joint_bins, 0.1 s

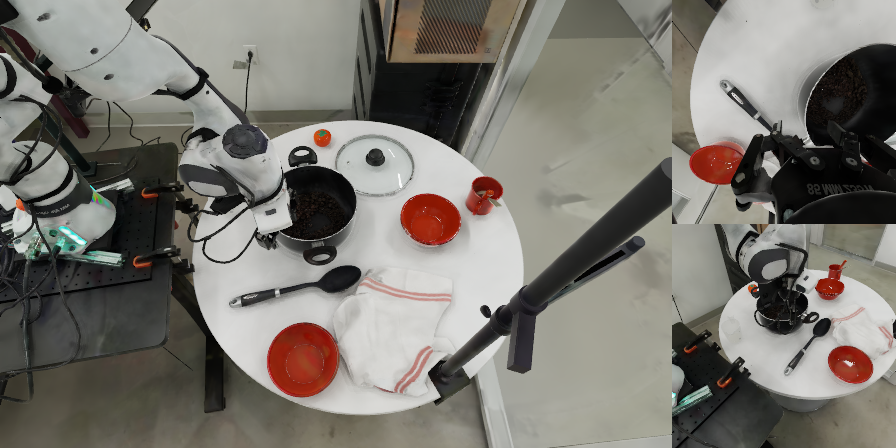R joints -31 21 14 -143 1 167 21, 468 -119 140, 9 7 -99, 63 77 11, 79. Camera 500 -614 939, 10 52 -85, 98 -18 0

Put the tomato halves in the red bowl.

136 131 130 135 120 120 124 228
